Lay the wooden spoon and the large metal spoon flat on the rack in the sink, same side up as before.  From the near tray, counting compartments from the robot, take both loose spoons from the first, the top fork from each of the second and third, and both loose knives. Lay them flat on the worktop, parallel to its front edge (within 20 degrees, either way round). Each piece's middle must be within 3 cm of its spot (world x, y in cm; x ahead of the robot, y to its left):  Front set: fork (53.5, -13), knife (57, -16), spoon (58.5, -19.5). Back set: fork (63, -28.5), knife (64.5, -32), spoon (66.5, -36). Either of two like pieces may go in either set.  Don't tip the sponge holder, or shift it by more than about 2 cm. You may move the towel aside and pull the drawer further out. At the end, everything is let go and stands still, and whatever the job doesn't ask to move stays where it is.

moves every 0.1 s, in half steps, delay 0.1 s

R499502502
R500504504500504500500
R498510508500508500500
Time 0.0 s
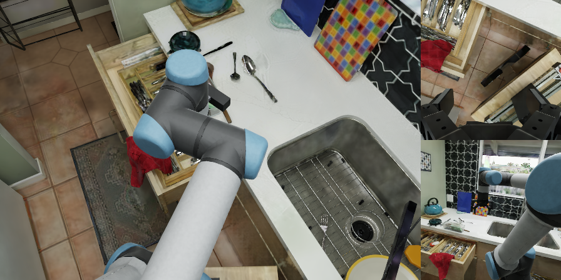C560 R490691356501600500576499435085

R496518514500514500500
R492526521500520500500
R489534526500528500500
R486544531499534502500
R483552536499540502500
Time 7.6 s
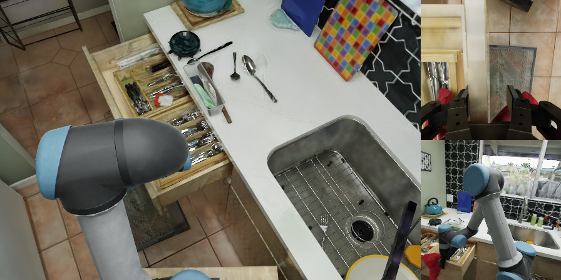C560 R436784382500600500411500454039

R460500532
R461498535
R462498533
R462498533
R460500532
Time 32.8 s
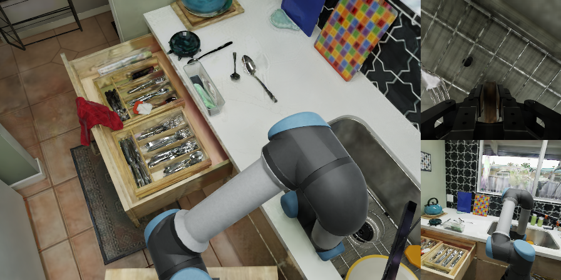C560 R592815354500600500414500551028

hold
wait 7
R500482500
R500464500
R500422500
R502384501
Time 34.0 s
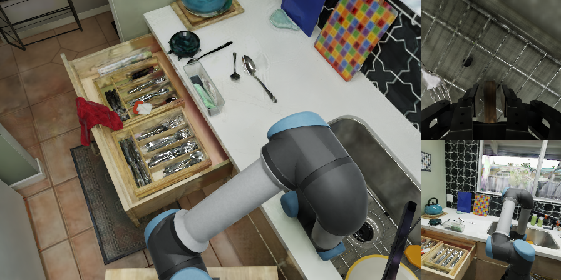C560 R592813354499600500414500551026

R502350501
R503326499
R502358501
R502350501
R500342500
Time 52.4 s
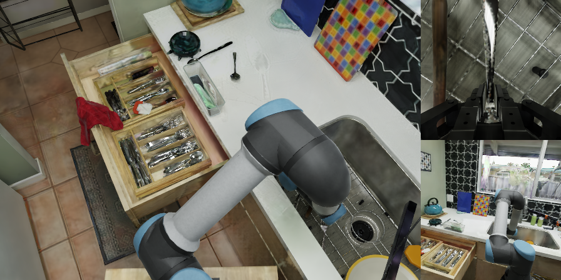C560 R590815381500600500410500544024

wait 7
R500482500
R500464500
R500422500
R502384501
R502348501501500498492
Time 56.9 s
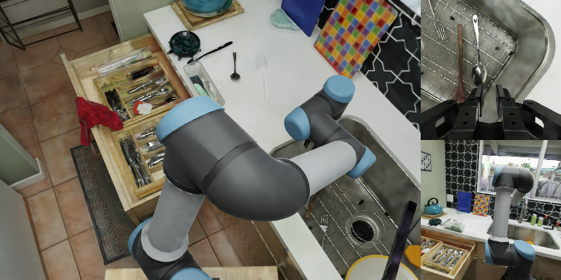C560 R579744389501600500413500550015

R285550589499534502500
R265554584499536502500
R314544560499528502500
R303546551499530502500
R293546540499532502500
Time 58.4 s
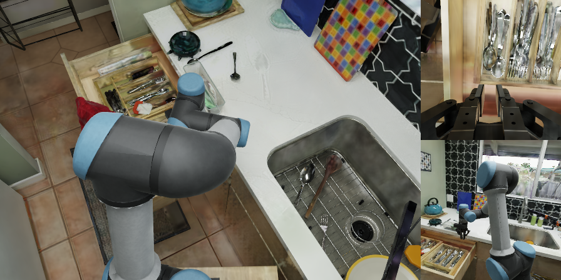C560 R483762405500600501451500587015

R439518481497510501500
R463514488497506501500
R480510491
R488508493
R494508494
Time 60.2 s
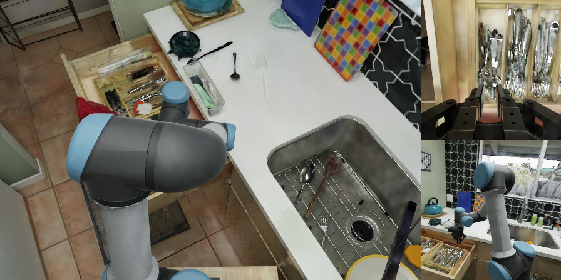C560 R475770403499600501454498589015

R498664508518496508500
R496662500520496509500
R495644492518496508500
R494610490515498506500
R496572491509498505500
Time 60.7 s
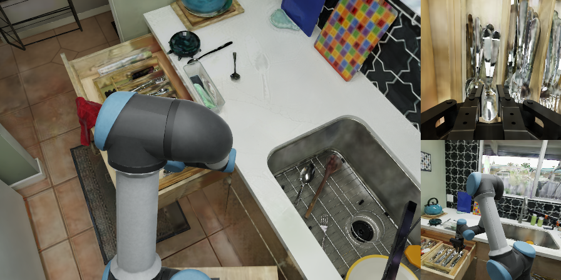C560 R474793403494599510453488587015

R499542495505500503500
R499522497
R500510500
R502504501
hold
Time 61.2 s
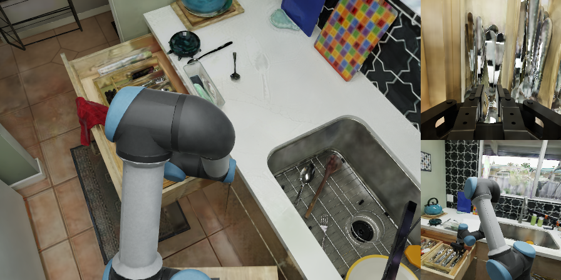C560 R474799403493599512453486587015

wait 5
R496504500
R494508499
R491512499500498500500
R489516498
R489516498
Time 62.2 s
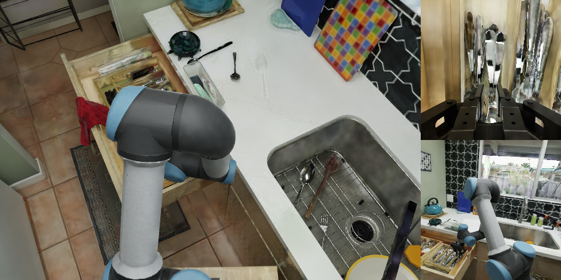C560 R474799403493599513453486587015

R489514498
R491512499
R492512502
R494510503
R495510504
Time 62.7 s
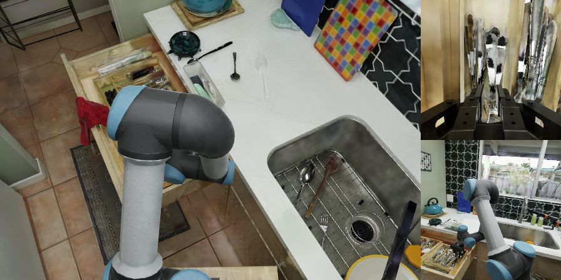C560 R473802402493599512452486587015

R495510504
R498510503
R498508503
R498508503
R498506503
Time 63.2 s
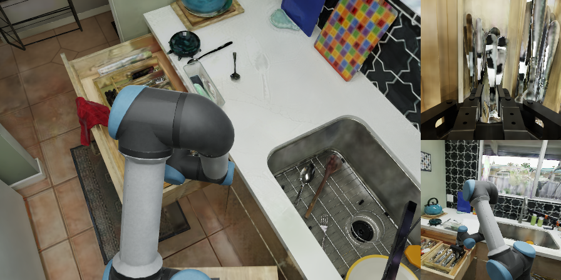C560 R472803402493599512452486587015

R498506503
R496508502
R496508502
R495508504
R496508502
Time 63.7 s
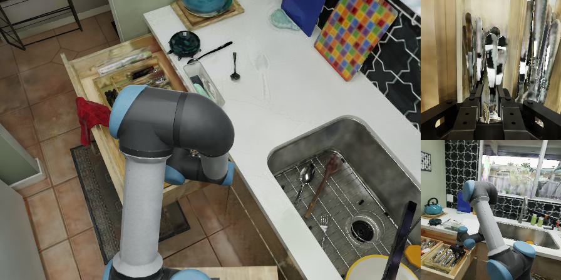C560 R472804403493599513452485587015

R497508501
R496510500
R497510498
R496510495
R496510495
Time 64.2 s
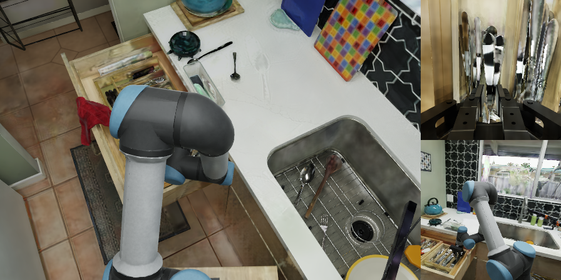C560 R472804404493599514452484586015

R495510492
R495510492
R495510492
R495510492
R495508492
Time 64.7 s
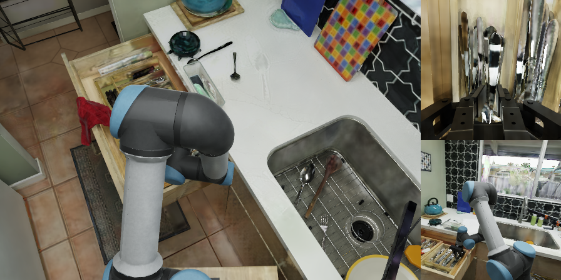C560 R472804404493599514452484586015

R495508492
R495508492
R495508492
R496506491
R497506489
R498504487
R498504487
R499504486
R502502485
R503502483
R503502483
R504500486
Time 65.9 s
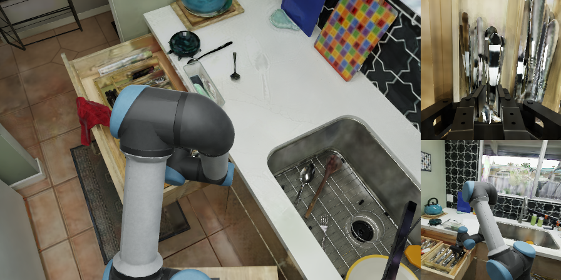C560 R472804403493599514452484586015

R503500488
R502494489493500496500
R500488488490500494500
R498482487483500490500
R496476491478500487500
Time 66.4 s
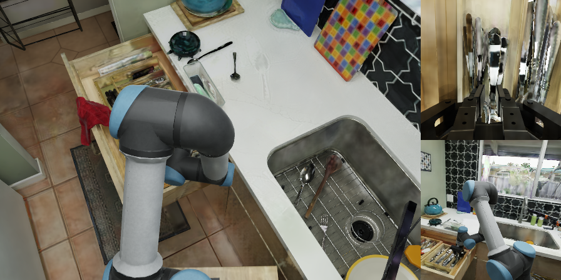C560 R473804402493599512452487587015

R497472494474500485500
R499470495472500484500
R499476497479500488500
R498480499486498492500
R499486502494498494500
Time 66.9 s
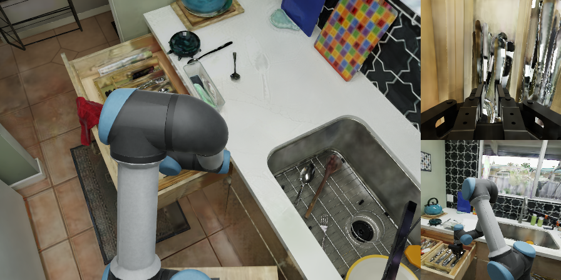C560 R472801400500600498452502588015

R500490504
R500492504
R500492504
R500492504
R500494504
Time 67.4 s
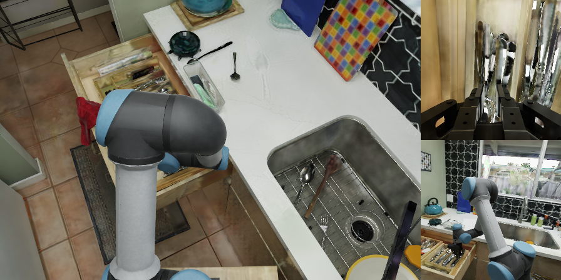C560 R472800400502600497451504587015

R501496503
hold
hold
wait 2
R497504501509502505500
R495508504517504510500
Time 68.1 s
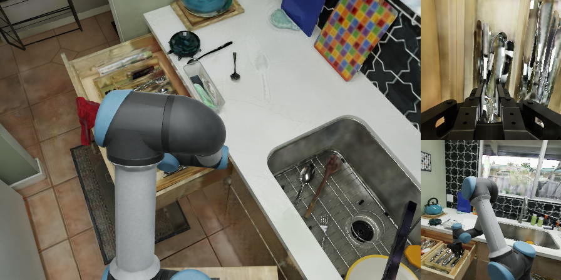C560 R472799400502600498451503587015

R493510508524506514500
R490512508529506517500
R492514505524506514500
R495516501516504512500
R496518500509502508500
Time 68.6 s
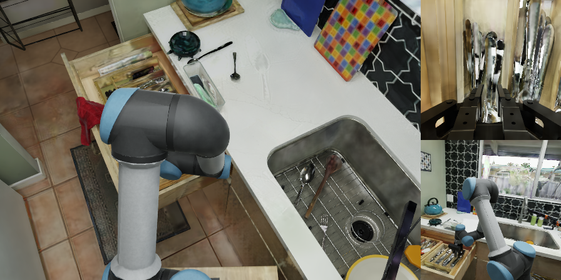C560 R471800402495599511454488588015

R497518498
R498516496
R499516495
R499514495
R499516495
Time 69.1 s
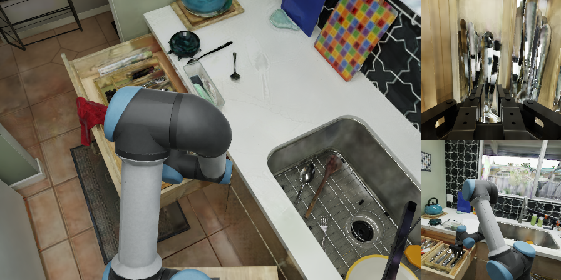C560 R471802403494599513454486588015

R499516495
R498514496
R499514497
R499514497
R499514497
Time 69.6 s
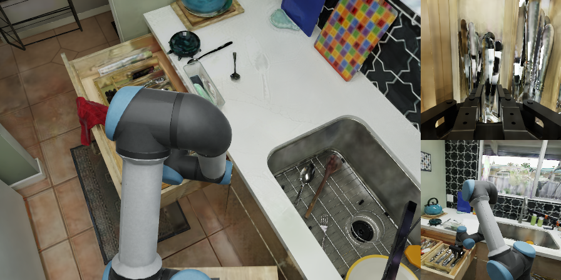C560 R471803402494599513454486588015

R499512497
R498512499
R498512499
R498512499
R498512499
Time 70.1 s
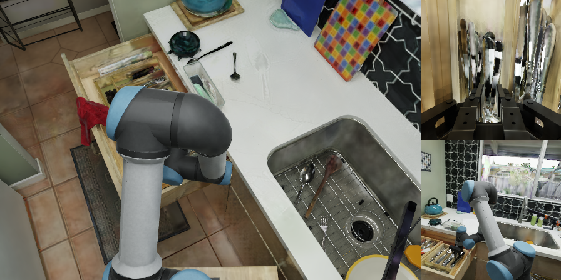C560 R471804402494599513454486588015

R498512499
R498510499
R499510497
R498508496
R498506496
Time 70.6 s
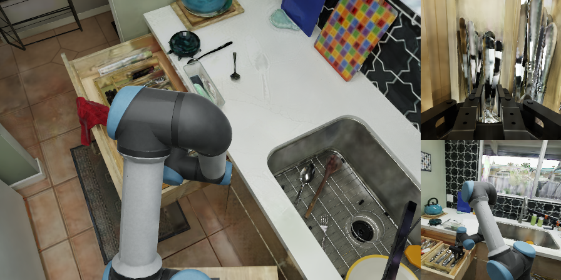C560 R471805402494599513454486588015

R498506496
R499504497
hold
hold
hold
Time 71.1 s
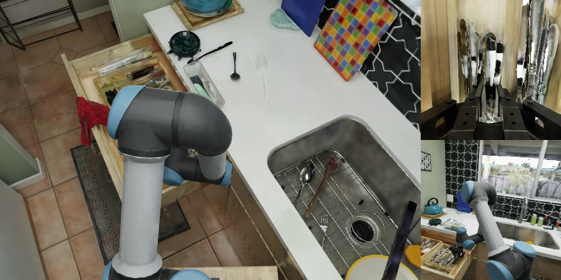C560 R471805402493599512454486588015

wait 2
R500500500500500500484
R500500500500500500484
R500500500500500500484
hold
R500500500500500500490
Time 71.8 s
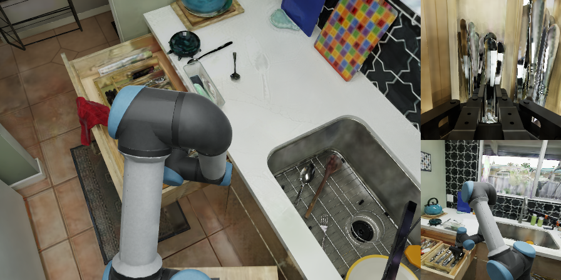C560 R471805402493599512454486588010

R500500500500500500490
R500500500500500500490
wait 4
R499494502
R498488503
R497474505
R497460505
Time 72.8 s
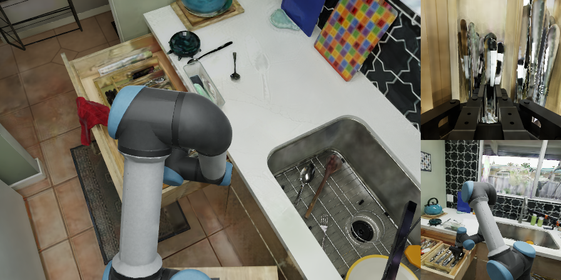C560 R471805402493599512454486588010

R496438507
R497420505
R498392503
R500372504
R503352502
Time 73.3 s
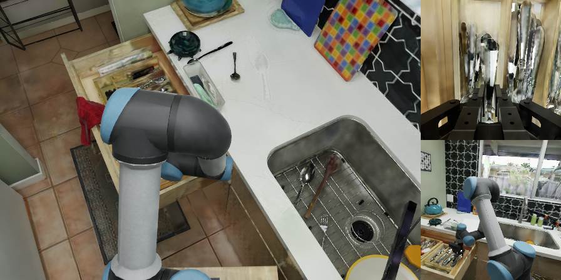C560 R471794403493599512454486588010

R509338501499500497490
R515326497
R522320494
R518358497
R523356497
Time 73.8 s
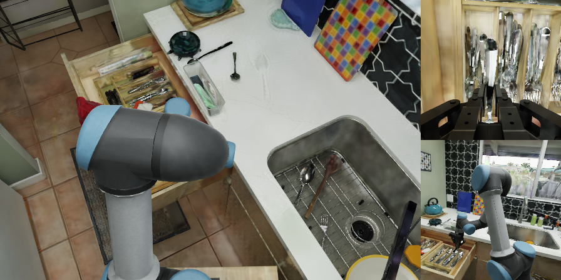C560 R472773402494599511454487588010

R525352496498500499490
R528340496
R531328495
R528342496499500497490
R525358496
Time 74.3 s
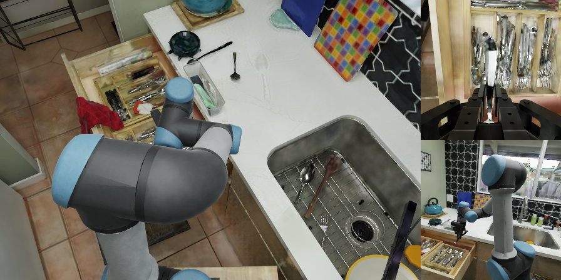C560 R476751402494599510454488588010

R517398498
R512432500
R509460501
R506476501
R503484502
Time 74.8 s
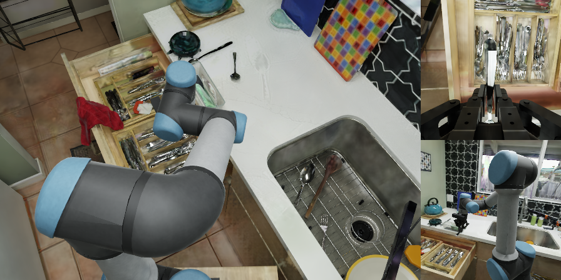C560 R478737401494599510454489588010

R503490502
R502494501
hold
hold
hold
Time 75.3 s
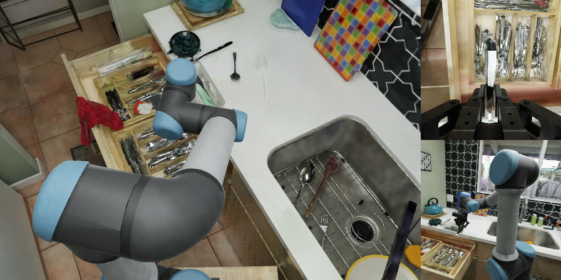C560 R478735401495599510454489588010

R500504500
R499504502
R500504500
R498504499
R498504499
R498504499
R498504499
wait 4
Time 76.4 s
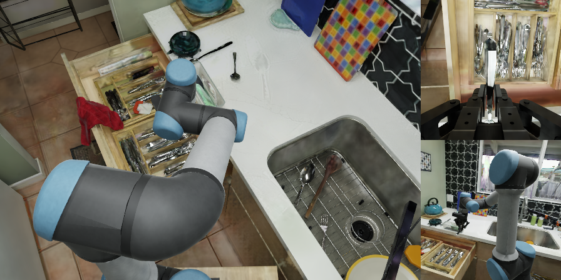C560 R478736401495599510454489588010

hold
R502498501
R508500507498496499490
R517500515498490499490
R529500526498484499490
R543500537499478497490
R556500547498470496490
R569500557498464496490
R582502565498458496490
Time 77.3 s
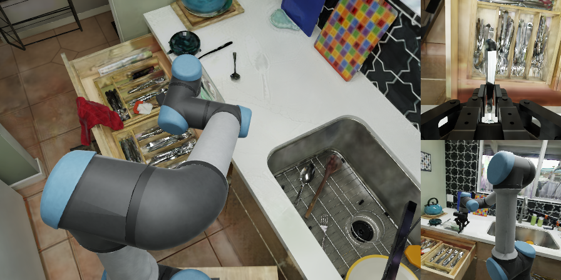C560 R483736405495599509446490584010

R596504570498452496490
R609506576499448495490
R621510578499444495490
R632512580498440496490
R642516579498436496490
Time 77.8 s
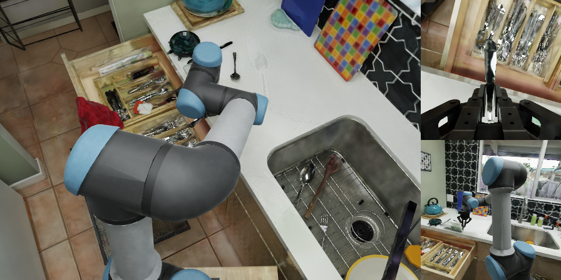C560 R498737417495600506425492565010

R650520577496432495490
R657524572497430498490
R662528568497430498490
R668530562497430498490
R671534557497430498490
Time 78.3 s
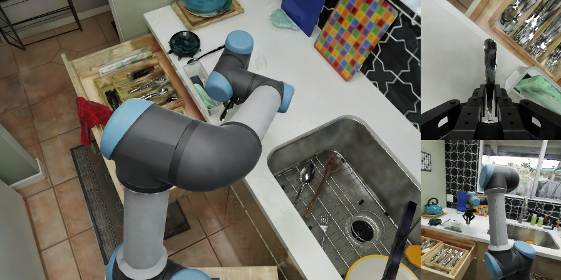C560 R520741428495600503406494535010

R672536550497430501490
R672538543497430501490
R670540535498432503490
R665540528498434503490
R658542519498436503490
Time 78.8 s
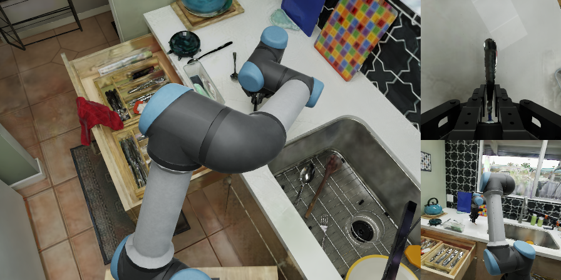C560 R545747435493600499400493499010

R650540514498440503490
R641540509499444502490
R630538504501448503490
R618534500501454503490
R604532496501460503490
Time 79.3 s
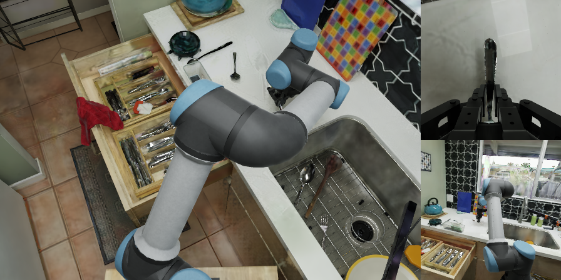C560 R564752437492600497404492472010

R588526496501466503490
R572522496499474502490
R553514496499482502490
R537508496499488502490
R523504497500494500490
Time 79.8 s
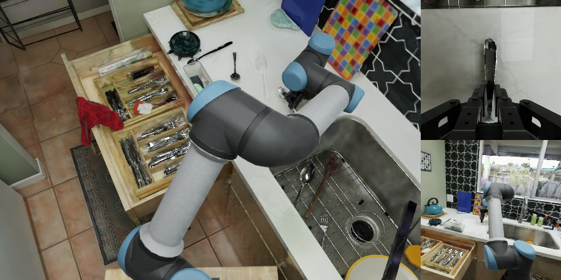C560 R576756437491600496410490457010

R515502497
R510500499
R507500500
R505498499
R504498500
